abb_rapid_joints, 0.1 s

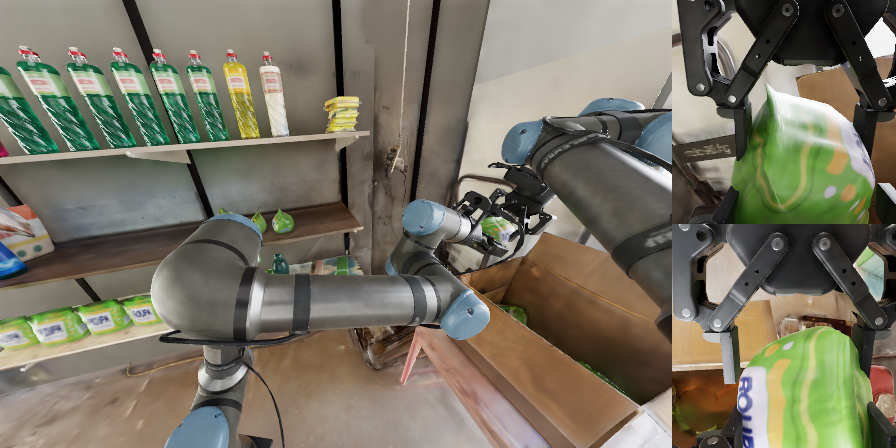R joints -98 -84 -77 -106 111 236, 430 -405 478, 11 37 -92, 88 40 26, 76. L joints 18 -73 87 -167 -77 8, 420 -382 463, 46 -79 -41, -89 -40 -22, 87. Camera -101 -26 761, 89 14 -43, 12 -99 -7
T_ROB_R: MoveAbsJ [-98.5,-84.1,-76.8,-105.9,110.9,235.5], vmax, fine, tool0;
T_ROB_R: g_MoveTo 76.2;
T_ROB_L: MoveAbsJ [17.6,-73.2,86.6,-167.1,-77.5,8.3], vmax, fine, tool0;
T_ROB_L: g_MoveTo 87.0;

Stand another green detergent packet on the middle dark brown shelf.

T_ROB_R: g_MoveTo 37.6;
T_ROB_L: MoveAbsJ [17.7,-73.3,86.6,-167.1,-77.5,8.3], vmax, fine, tool0;
T_ROB_L: g_MoveTo 87.6;
